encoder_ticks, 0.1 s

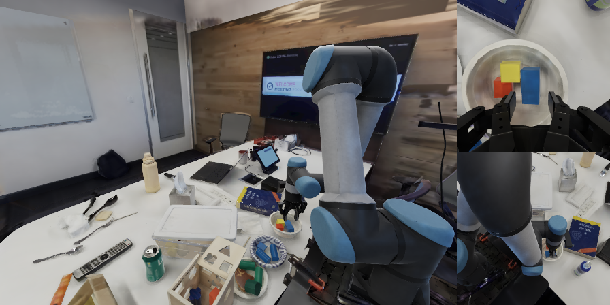R joints -230 -58 140 -172 -92 -6, 339 -211 86, -3 -3 -100, -70 -71 4, 43. Camera 100 526 684, 61 -71 -36, -75 -66 1
-570,1383,3644,90,999,1983,43

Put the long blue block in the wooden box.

-566,1441,3637,38,996,1978,43
